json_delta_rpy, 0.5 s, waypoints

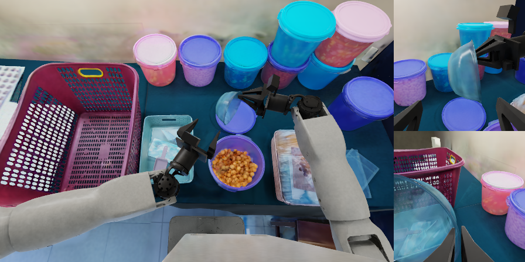R 557 -87 335, 33 93 -14, 94 -34 -1, 6. L 424 35 351, 85 -53 -1, -53 -85 0, 77. Base. Head 0 66. Camera 166 61 896, 41 1 -91, 1 -100 0

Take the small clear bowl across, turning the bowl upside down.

{"right": {"position": {"x": -3.4, "y": 12.1, "z": 12.9}, "rotation": {"roll": 5.6, "pitch": -2.4, "yaw": -1.1}, "grip": 0.00}, "left": {"position": {"x": 2.2, "y": 1.3, "z": 1.9}, "rotation": {"roll": 0.4, "pitch": -0.3, "yaw": 0.3}}, "head": {"pan": 0.0, "tilt": 0.2}}
